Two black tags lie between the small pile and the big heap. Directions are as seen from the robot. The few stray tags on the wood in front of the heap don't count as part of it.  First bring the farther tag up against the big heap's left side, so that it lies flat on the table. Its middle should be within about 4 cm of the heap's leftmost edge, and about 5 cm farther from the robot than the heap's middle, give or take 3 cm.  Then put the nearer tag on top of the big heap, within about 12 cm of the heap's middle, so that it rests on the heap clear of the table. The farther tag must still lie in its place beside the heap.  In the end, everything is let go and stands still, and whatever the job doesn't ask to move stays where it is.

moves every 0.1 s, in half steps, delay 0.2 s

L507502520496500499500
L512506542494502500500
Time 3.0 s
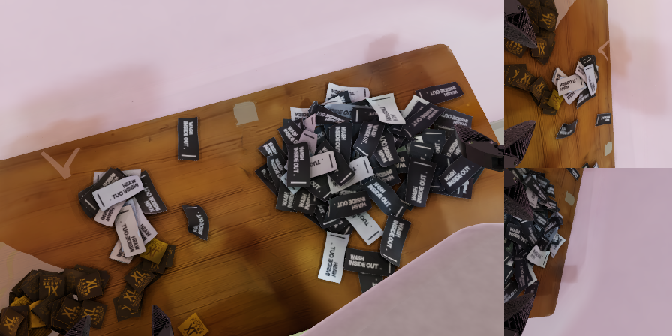C571 R578664328459560569585499552092e598653210 L450698263488558581599499515092e468625133

L517498569494504499490e457564553
L520500575492504498490e452572568
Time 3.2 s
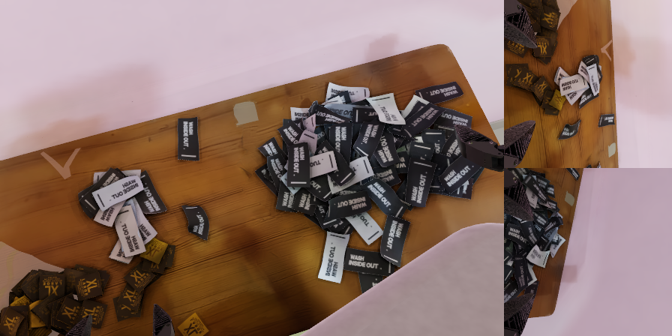C571 R578664328459560569585499552092e598653210 L450700264488561579599500515092e467627135

L523496580494504500491
L517494554498502500495
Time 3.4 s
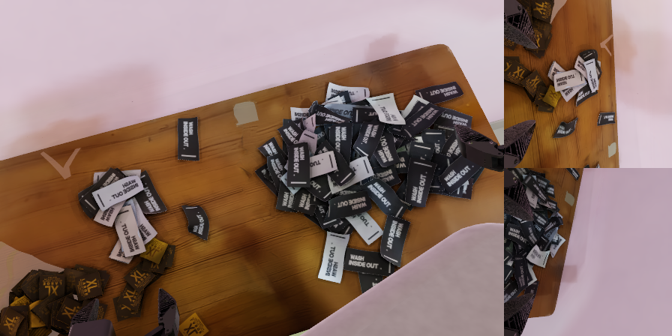C571 R578664328459560569585499552092e598653210 L451701268489563577599499515092e465632138

L518498552496502499492
L518508558490502499493e479552581
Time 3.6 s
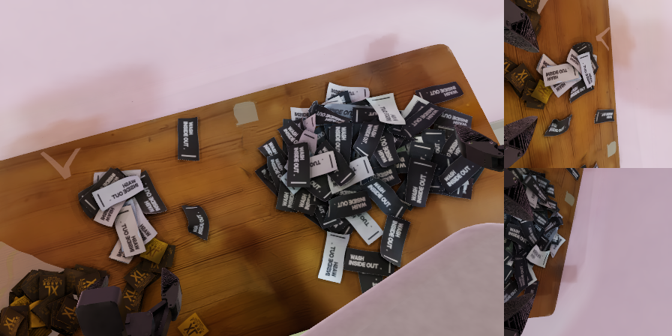C571 R578664328459560569585499552092e598653210 L454701277490565575599500513083e462640147

L523500580492504498494e478558602
L511498554
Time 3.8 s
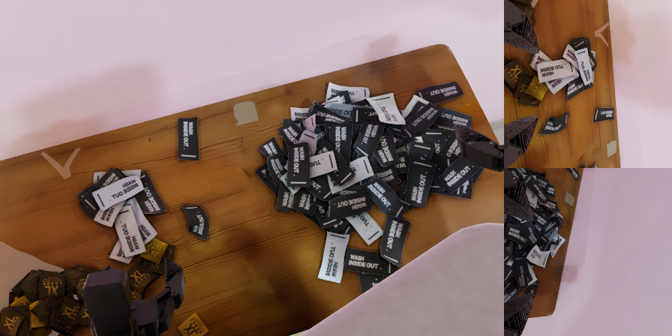C571 R578664328459560569585499552092e598653210 L455702281490568573599500513080e461645153

L513500553496502499492
L520508559490502499492
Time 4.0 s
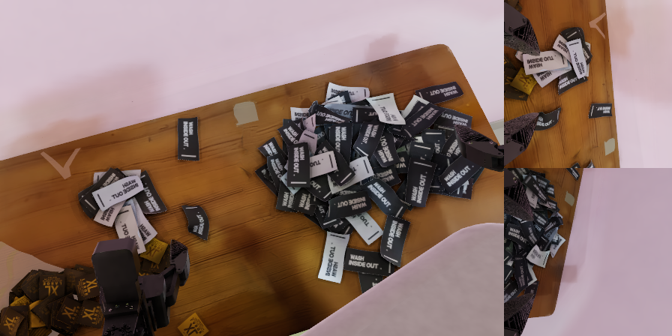C571 R578664328459560569585499552092e598653210 L457702288491569572599500512075e459650162

L523502578492502498494
L515498553e484516570
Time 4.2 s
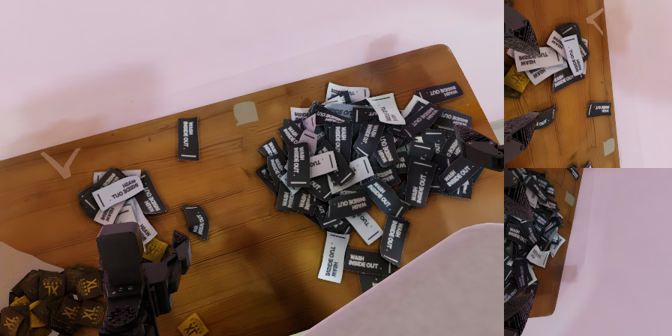C571 R578664328459560569585499552092e598653210 L458703292492572569599501511072e460653169

L516502550494502499491e480512571
L512512557487504501491
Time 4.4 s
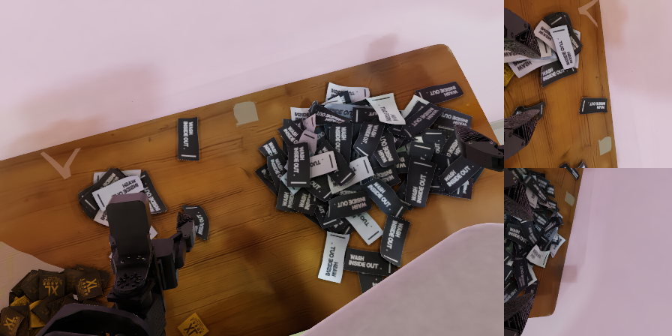C571 R578664328459560569585499552092e598653210 L460703299493573568599500511068e460656178

L521506578488504499493
L516502552494502499500
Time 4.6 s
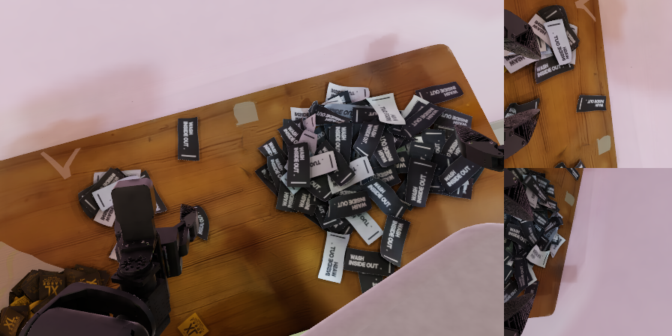C571 R578664328459560569585499552092e598653210 L461704303493576565599500510064e459657185

L516506550496502499500e485496558
L517520556494502499500e478492569
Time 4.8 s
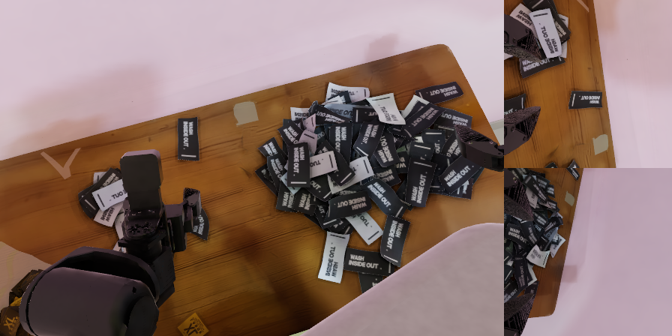C571 R578664328459560569585499552092e598653210 L463705310494578562600500509060e460658195

L514518566494502500500
L511512544
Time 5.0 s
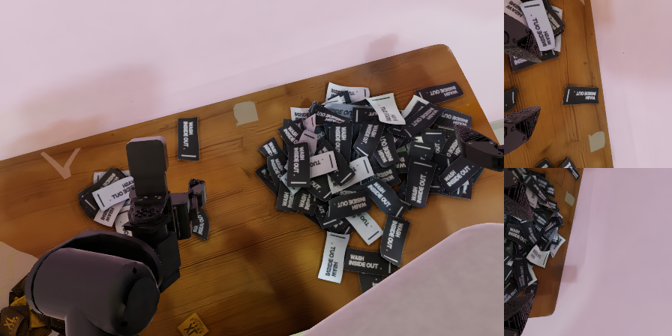C571 R578664328459560569585499552092e598653210 L465706314495579561600500508060e459657201

L513512536496502499500
L510520532e474488539
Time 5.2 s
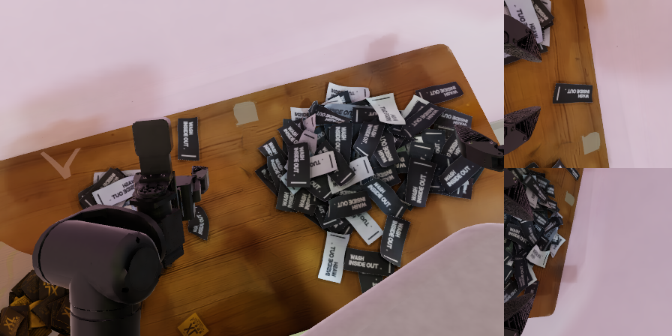C571 R578664328459560569585499552092e598653210 L466708320495580560600500508060e458657207

L509518531496502499500e468486537
L501518521
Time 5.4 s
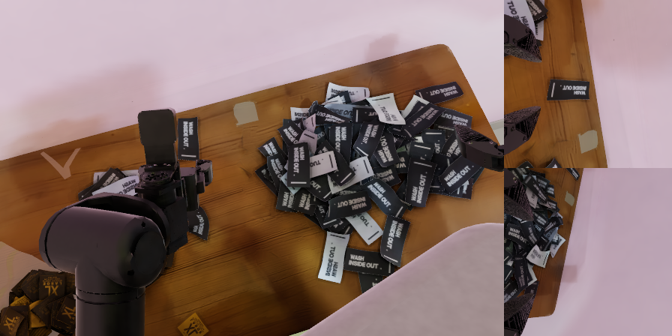C571 R578664328459560569585499552092e598653210 L467709323496581559600499508060e457656211

L501512519
L506510516
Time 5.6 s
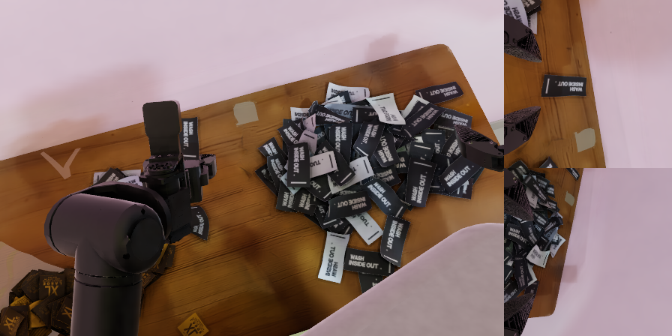C571 R578664328459560569585499552092e598653210 L468711326497582558600499507060e455655214

L507508514e476488521
L505508514498500500500e470486521
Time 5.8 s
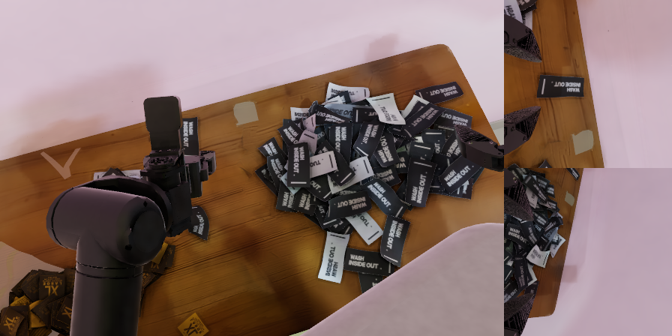C571 R578664328459560569585499552092e598653210 L468712328496582557600500507060e454654216

L495510511
L499510512
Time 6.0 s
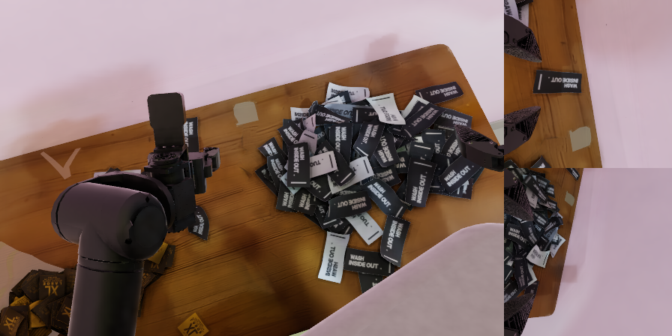C571 R578664328459560569585499552092e598653210 L470712329497582557600499507060e453653218

L502506507
L504502501e487494509
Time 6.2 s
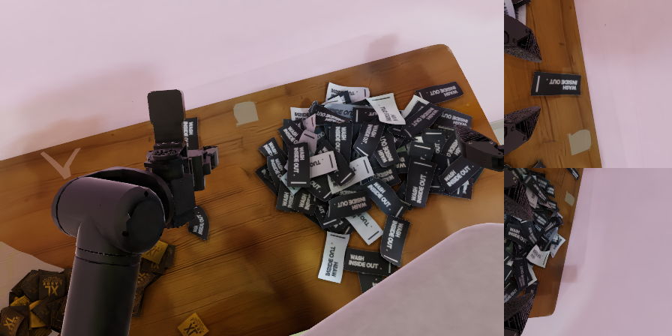C571 R578664328459560569585499552092e598653210 L469713330496582557600499507060e451652219

Le488494507
L496502499
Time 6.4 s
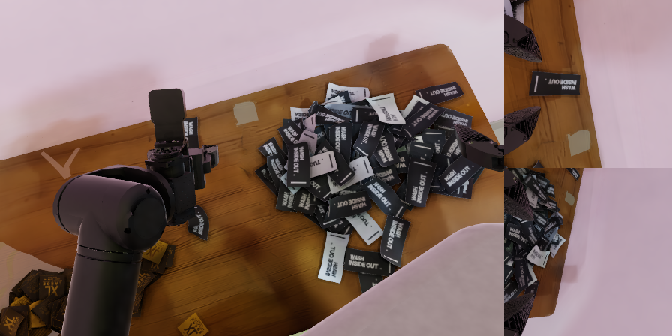C571 R578664328459560569585499552092e598653210 L469714331497582557600499507060e450652220

hold
hold
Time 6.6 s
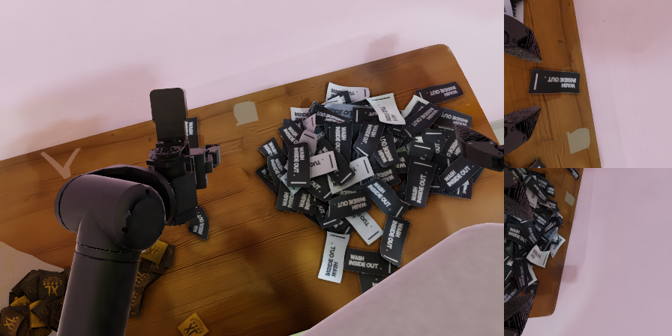C571 R578664328459560569585499552092e598653210 L470714331497582557600499507060e449651220

hold
hold
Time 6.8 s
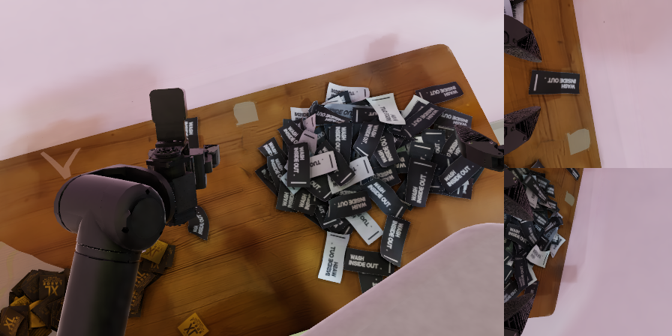C571 R578664328459560569585499552092e598653210 L469714331497582557600499507060e449651220

L497524512498502501500
L496542524
L494546523
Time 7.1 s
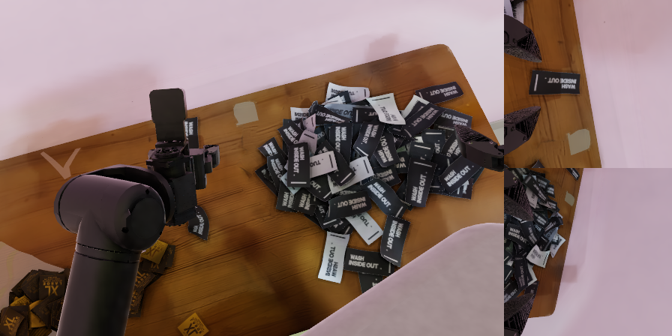C571 R578664328459560569585499552092e598653210 L469714331497582557600499507060e449651221

L498530514
L501522504e485492509
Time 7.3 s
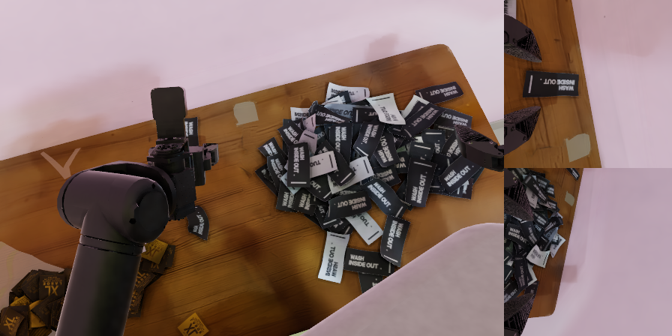C571 R578664328459560569585499552092e598653210 L468719334497583556600500506060e449650223

L501518502e483492504
L496514499500502502463
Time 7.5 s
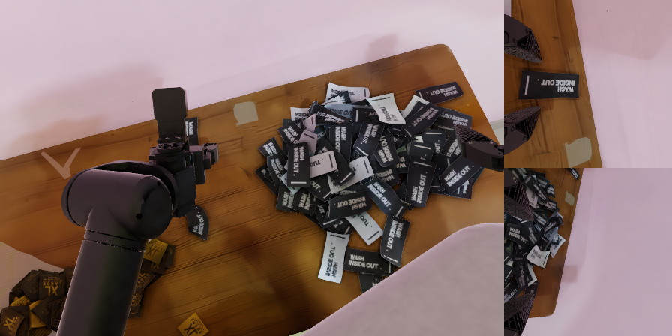C571 R578664328459560569585499552092e598653210 L469722335497583556600500506060e449650224

L500506498500500500463
L499504498500500500470
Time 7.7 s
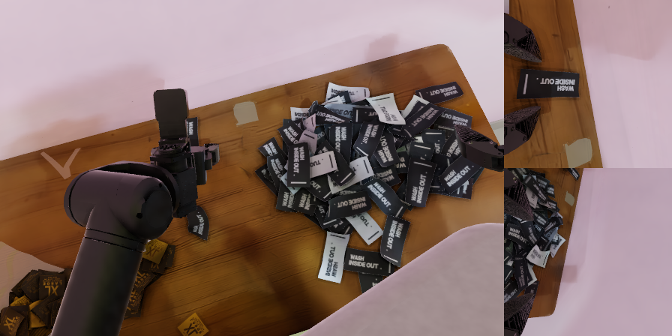C571 R578664328459560569585499552092e598653210 L469723335497583556600500506056e447649225

L498508493498500500485
L498508493498500500485
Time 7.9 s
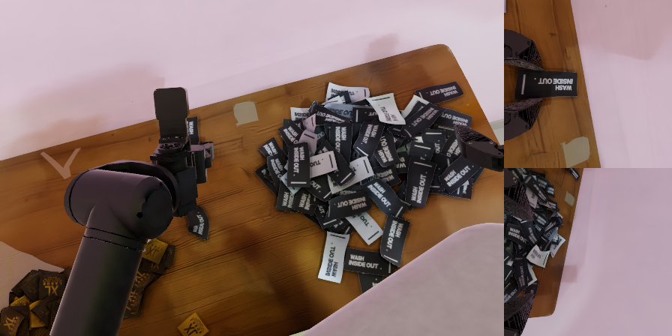C571 R578664328459560569585499552092e598653210 L469722336497582557600500506038e447649225

L498508493498500501485
L498486493
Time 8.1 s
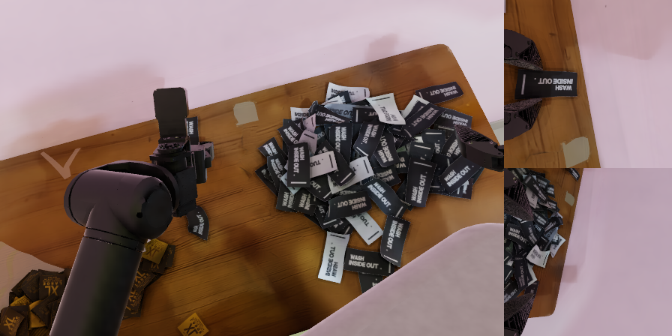C571 R578664328459560569585499552092e598653210 L469722336497582557600499506038e447649225

L498464493
L502466500
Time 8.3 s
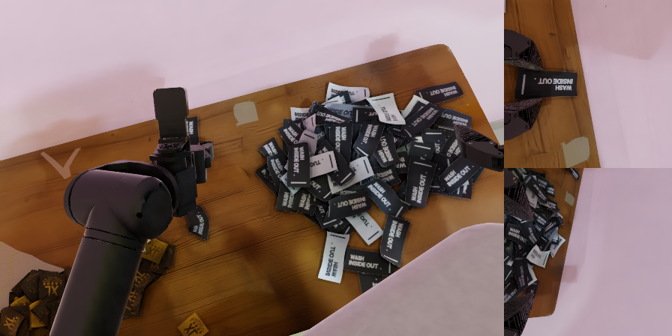C571 R578664328459560569585499552092e598653210 L469722336497582557600499506038e447649225

L502478509
L501494504
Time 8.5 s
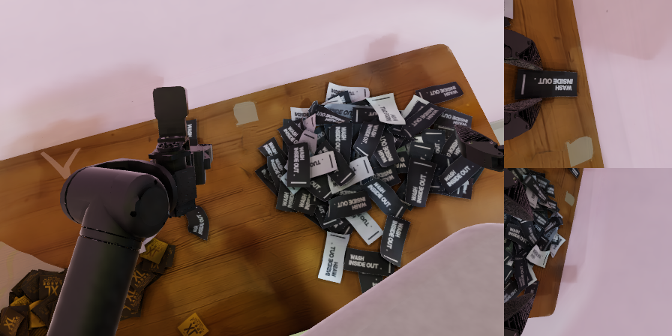C571 R578664328459560569585499552092e598653210 L468720334496583555600501506038e446649225

L503494505
L503494505
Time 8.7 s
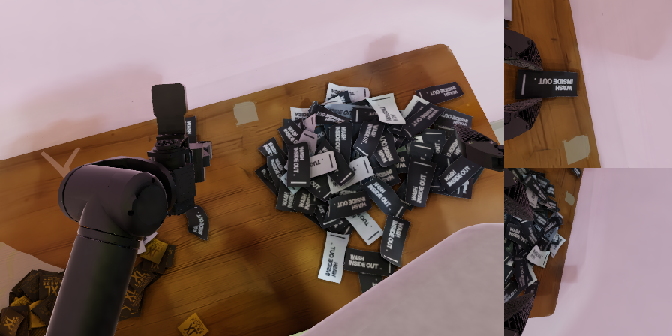C571 R578664328459560569585499552092e598653210 L468719335496583556600500506038e446649225

L503494505
L501496502
L501496502
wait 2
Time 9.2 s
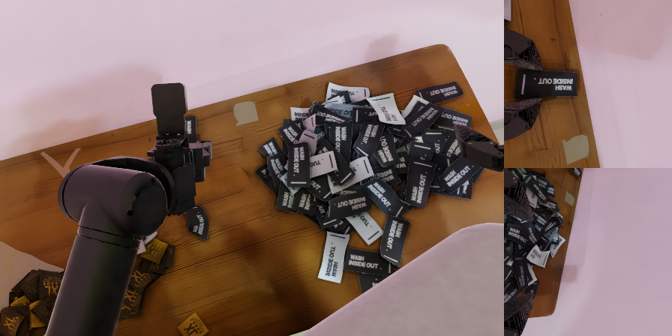C571 R578664328459560569585499552092e598653210 L468718335497583556600500506038e446649225

hold
L516500487500504500490
L529500474500508500490
L544504458500512500490
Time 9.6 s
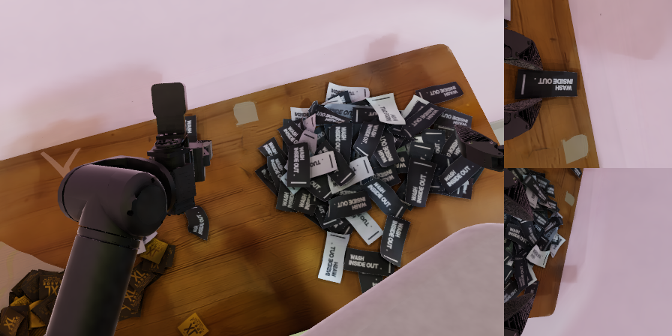C571 R578664328459560569585499552092e598653210 L469718335497583556600500506038e446649225

L551504447500514500490
L548504450498512500490
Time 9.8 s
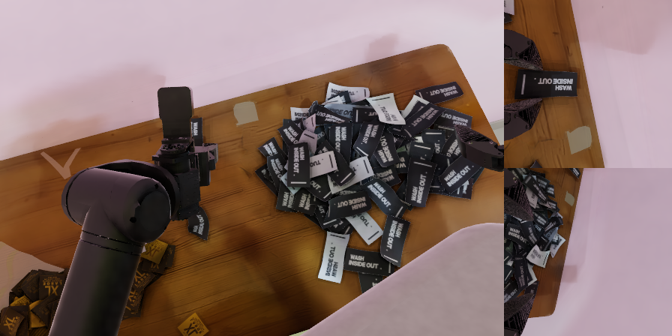C571 R578664328459560569585499552092e598653210 L472717332499582557600500502038e446650223

L549504453498512500490
L549504455500512500490e488504476
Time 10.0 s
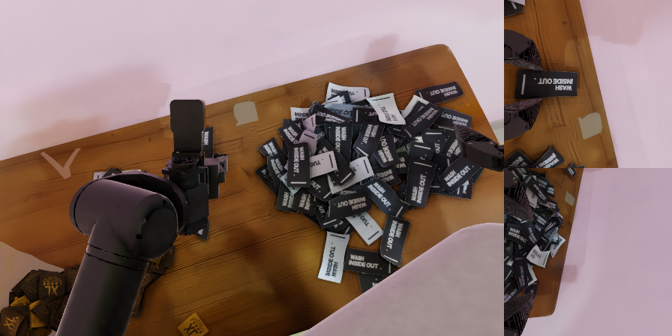C571 R578664328459560569585499552092e598653210 L476717329501582557600500499038e446651220

L547506454500512502490e487502478
L527506468500510502490
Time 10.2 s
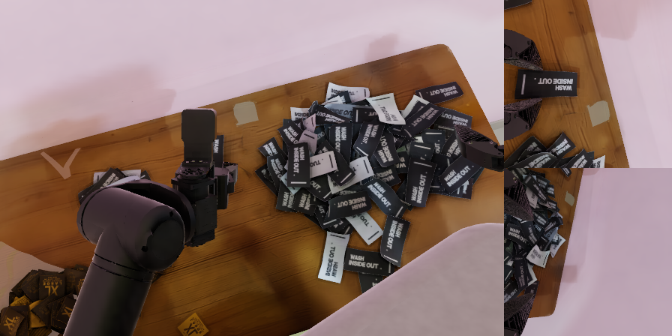C571 R578664328459560569585499552092e598653210 L482717324504582556600499494038e446652217

L525510484500506500490
L522516493
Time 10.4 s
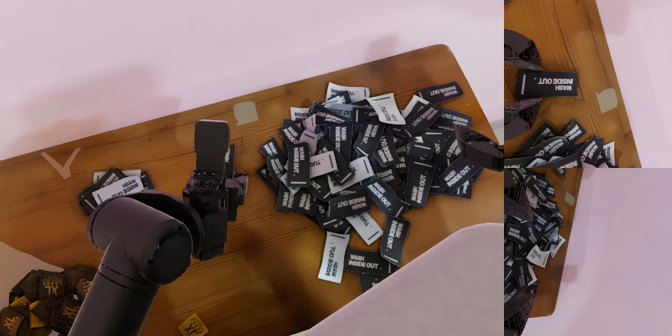C571 R578664328459560569585499552092e598653210 L485718320505582556600500491038e445652215

L526518494498504501490
L524516494
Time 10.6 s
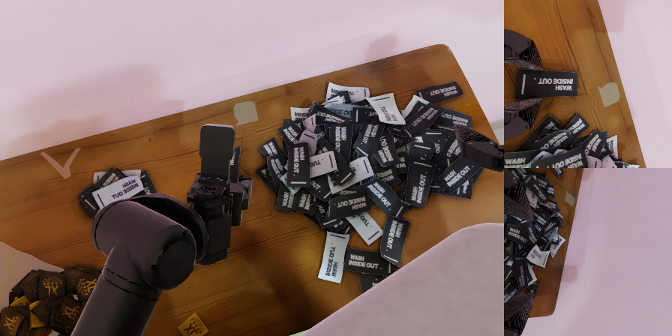C571 R578664328459560569585499552092e598653210 L488718319506582557599500489038e445652215

L515512498
L513510497500502500490
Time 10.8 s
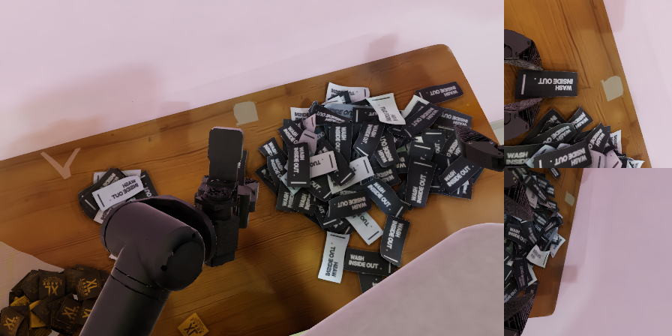C571 R578664328459560569585499552092e598653210 L490720318507583556599500488038e446652215

L513510497e492496506
L513510497e492496508
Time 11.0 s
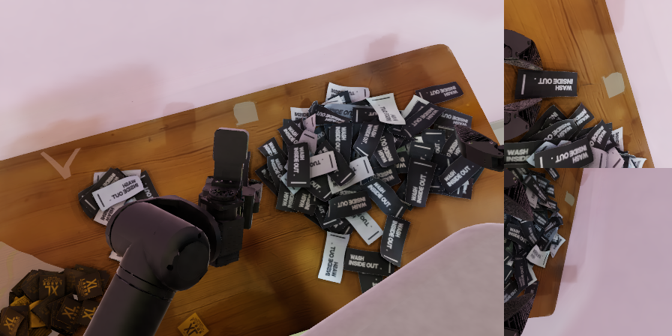C571 R578664328459560569585499552092e598653210 L492721318507583556599500487038e447652215

L509512498500504502490
L505508497
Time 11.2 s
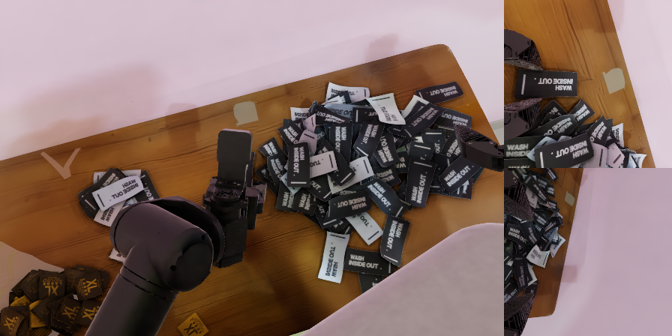C571 R578664328459560569585499552092e598653210 L494721318508583556599499487038e447652216

L499504498
L496502499
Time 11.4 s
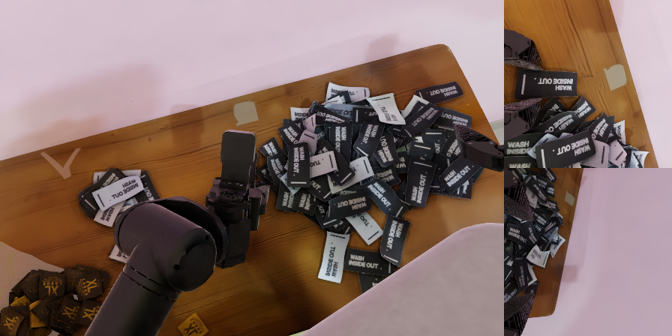C571 R578664328459560569585499552092e598653210 L495722318509583556599499486038e446652217

L496502499
hold
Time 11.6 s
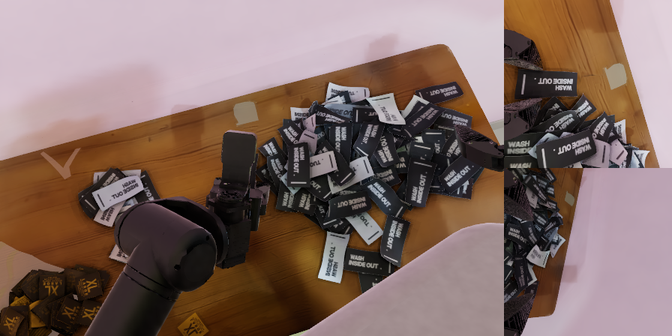C571 R578664328459560569585499552092e598653210 L495722318509583556599499486038e446652217

hold
L498502500500500502514
L498502500500500500509
L500502500500500500507
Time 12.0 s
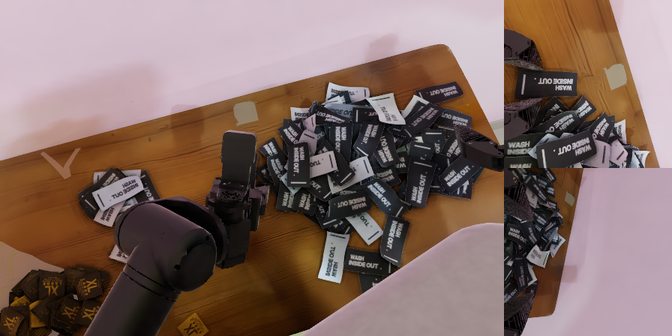C571 R578664328459560569585499552092e598653210 L495722318508583556599500486039e446652217

hold
hold
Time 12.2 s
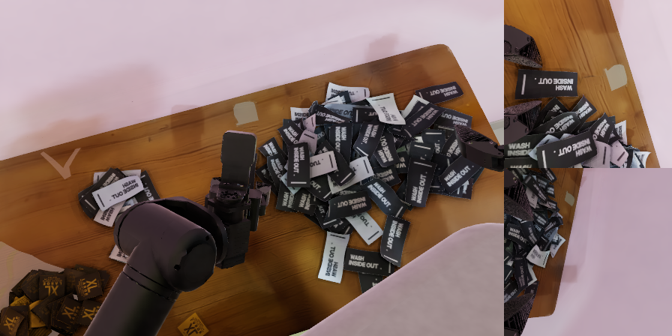C571 R578664328459560569585499552092e598653210 L495723318508583556599500486046e446652217

hold
hold
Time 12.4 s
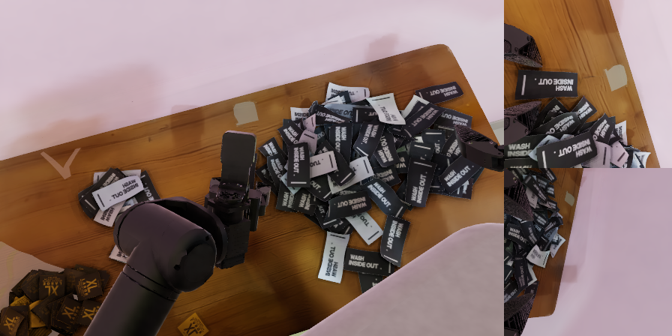C571 R578664328459560569585499552092e598653210 L495723318508583556599500486046e446652217

R483508496 L500474500500498500500
R465516491498502500500 L500450500500496500500
R444524484496502499495 L482442499504488499500
R433528481496502499495 L458452493506482500500
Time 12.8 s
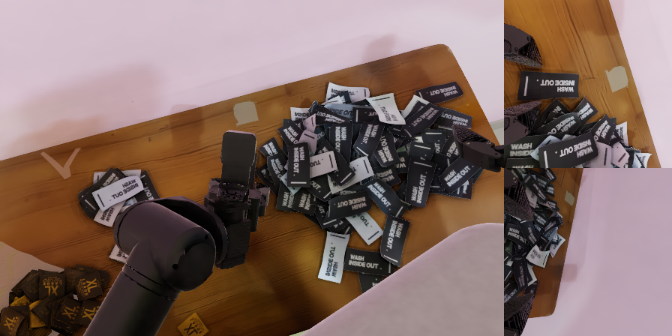C571 R576665328460560569586499551092e597653210 L494720317507583555599501487046e446652217

R427530477496502501495e491496479 L446464486504480499500
R429530478496502501493e494496482 L436472485504478499500
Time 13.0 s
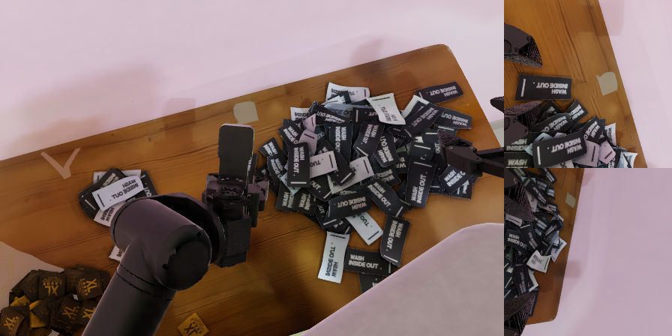C571 R571667326461561569587499550091e595653208 L492714317504582557600501491046e446652215

R432530476494502499495 L429480486504478501500
R429530478 L426484483504476501500
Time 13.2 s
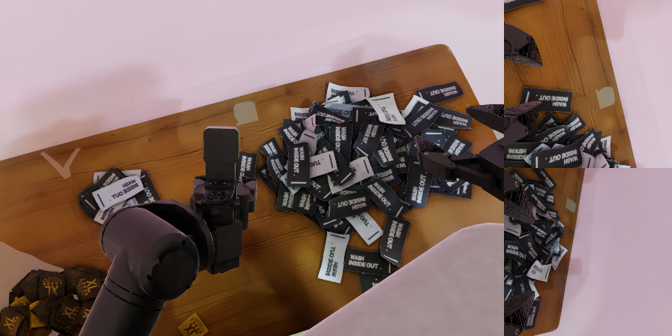C571 R564670325462562569588499548087e593653206 L486711316500581558600501499046e445653211

R448518485 L454488488504484501500
R452522486496500499500 L454490488504486501500
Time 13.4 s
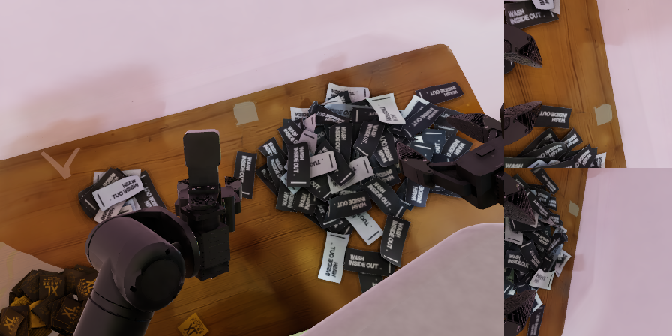C571 R558673323464563569588499547084e592652205 L479709315495580559600502507046e444653208

R448528485495504497500e488502497 L439486486504482501500e483498469
R427528479e483500496 L422484482504476501500
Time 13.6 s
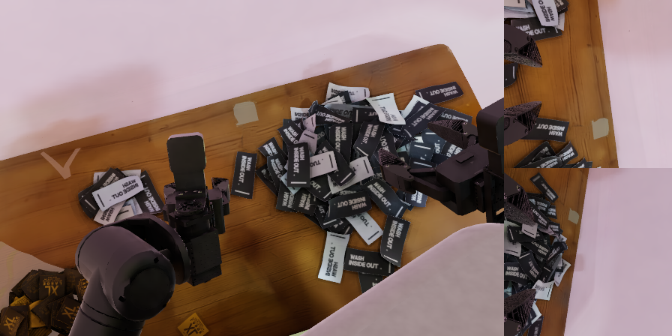C571 R554675321464564568588500547083e589652203 L474708313491580560599502512046e443653205

R452516486 L452488488502484500500
R453522484496502501492 L454490488504484499500
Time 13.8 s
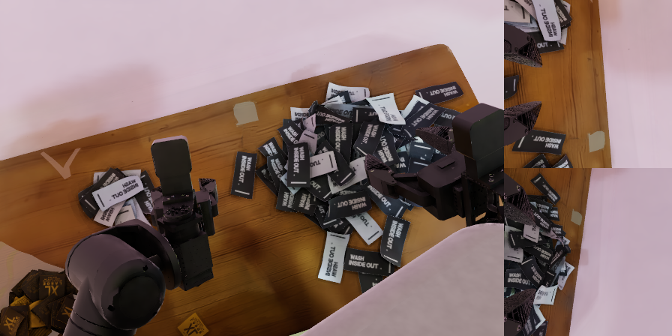C571 R548678320466565568589499546083e588652203 L468707312486579560598502519046e442653202

R444528484496504499492 L441486487506480500500
R427530479496502501493 L422484482503476503500
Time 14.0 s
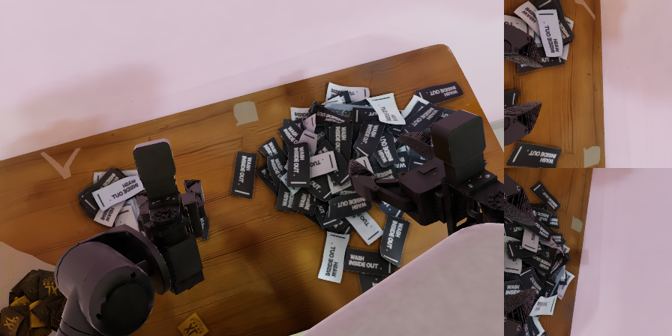C571 R544680319466565567589500546082e586652202 L463706311483578560597502525046e441653199

R454518486 L449488489502486500500
R454518486496500499495 L451488489504486499500
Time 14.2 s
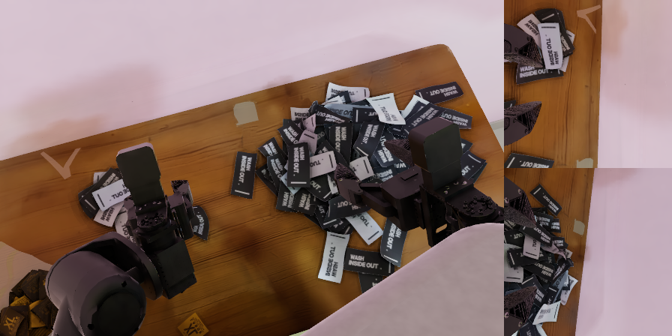C571 R538683317467567567590500544077e585652202 L457705309478577560595502532046e441653196

R446524486497504497500 L440486485504480501500
R428528482 L426484481503476503500
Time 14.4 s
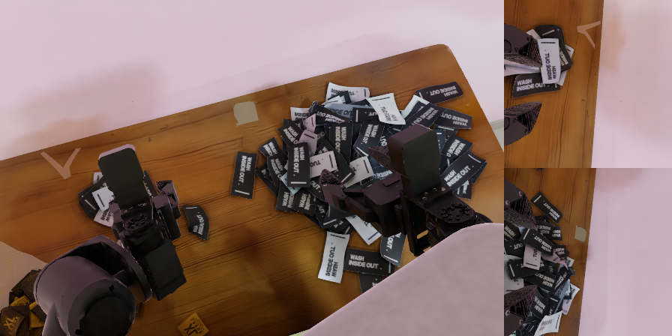C571 R534685316467567567590500544075e584652202 L452704309475577559593502536046e440653195

R454518488498500501500 L453488490504484501500
R454520486496500501500 L451488489504484501500
